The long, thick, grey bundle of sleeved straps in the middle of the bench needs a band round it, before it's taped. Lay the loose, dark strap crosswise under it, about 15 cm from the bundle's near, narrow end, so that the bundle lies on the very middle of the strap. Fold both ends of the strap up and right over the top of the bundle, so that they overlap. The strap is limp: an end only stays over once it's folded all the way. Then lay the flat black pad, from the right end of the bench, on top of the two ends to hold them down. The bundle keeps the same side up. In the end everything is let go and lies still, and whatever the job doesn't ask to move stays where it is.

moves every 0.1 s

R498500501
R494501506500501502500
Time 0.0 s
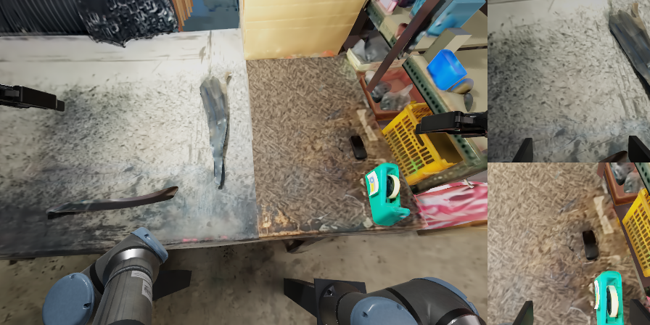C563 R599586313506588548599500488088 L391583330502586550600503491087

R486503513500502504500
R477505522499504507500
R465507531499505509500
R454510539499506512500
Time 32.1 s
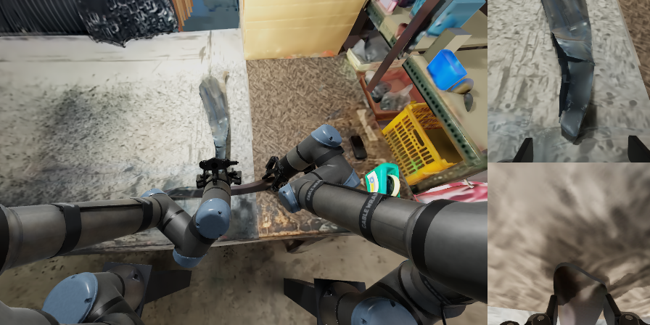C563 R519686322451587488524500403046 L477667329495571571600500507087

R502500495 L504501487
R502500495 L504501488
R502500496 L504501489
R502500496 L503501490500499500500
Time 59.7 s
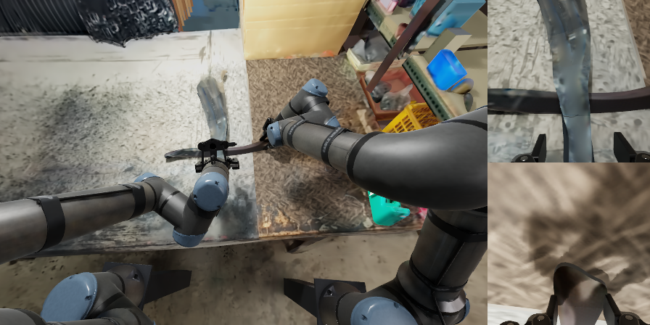C563 R519686368452587487526500403046 L475663338495575566600500507065

R498489499501500494490 L490502502501506499500
R497483499501500491490 L485503502501509498500
R496478500502500489490 L481503503502511498500
R495476500502500488490 L480503503502511498500
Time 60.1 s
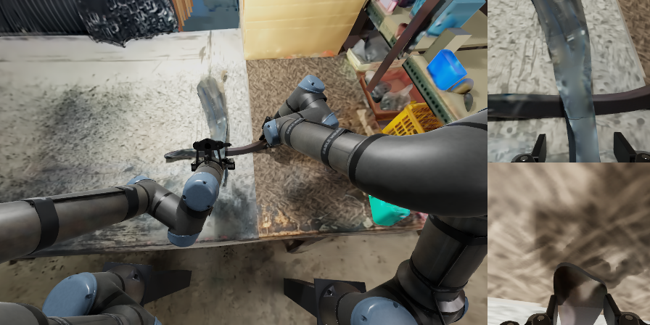C563 R519683367458590487526499403046 L472664339500575566600499501065

R493476500503500487490 L479503503502512499500
R492476500503500487490 L479503503502512499500
R491476500503500487490 L480503503502512499500
R490476499502500487490 L480503503502512499500
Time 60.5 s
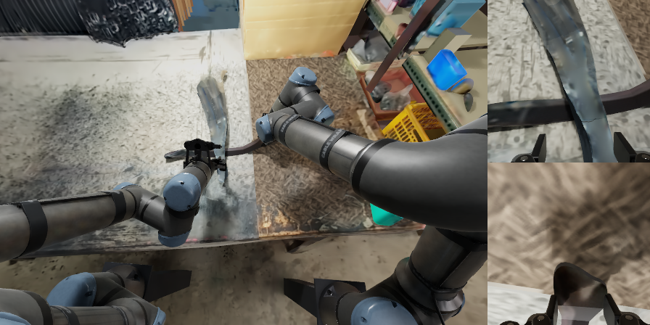C563 R517678367468594489526498403046 L468664340508574567600498491065

R489476499502500488490 L480503502502512499500
R491480499502500490490 L484503502502509499500
R490481499502500490490 L484503501502509499500
R489481499502500490490 L484503502502509499500
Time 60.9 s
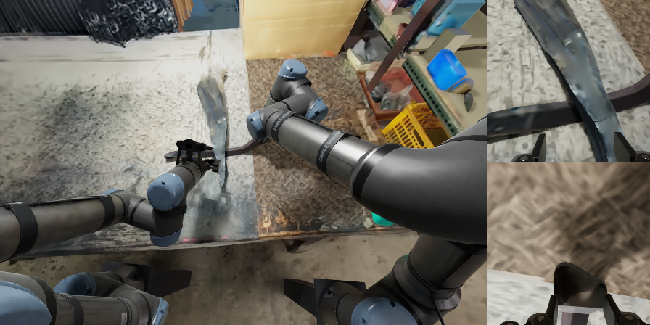C563 R514673367477597490526496403046 L463665341514572567598497483065

R488481499502500489490 L483503502502510498500
R487480499502500489490 L482503502502510498500
R486479499502500489490 L482503502502511498500
R488481499502500490490 L484502502502510499500
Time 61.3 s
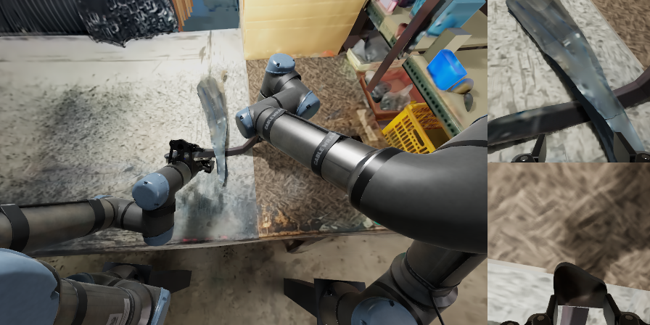C563 R511669366486599491525495403046 L459665342521571567597496474065

R486482498502500490490 L484502502502510499500
R485483498502500489490 L484502502502510499500
R483483498502500489490 L484503502502510499500
R482483498502500488490 L483503502502511498500
